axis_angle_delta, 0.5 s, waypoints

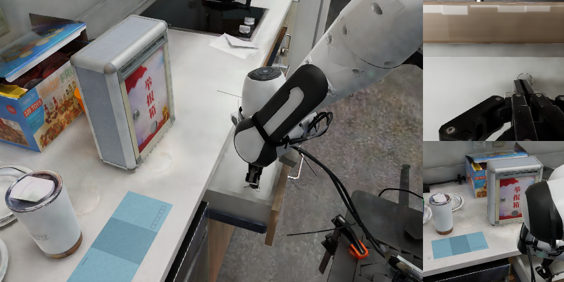R 558 -48 76, -4 -1 -100, -30 95 1, 6. Camera 290 518 808, 43 -59 -68, -81 -59 0

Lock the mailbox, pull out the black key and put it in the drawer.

position: 1.1 -0.8 -0.8; rotation: 0.14 -0.96 -0.26 2.3; gripper: 2.5
